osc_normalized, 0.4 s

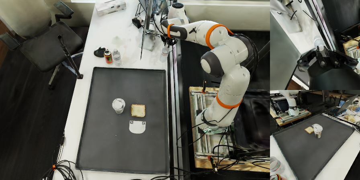R 295 -518 235, 2 -1 -100, -87 49 -2, 26. Camera 473 392 1272, 3 -45 -89, -100 -6 -1

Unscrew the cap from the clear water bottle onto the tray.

[-0.001, -0.002, -0.001, 0.001, -0.010, 0.010, 0.65]
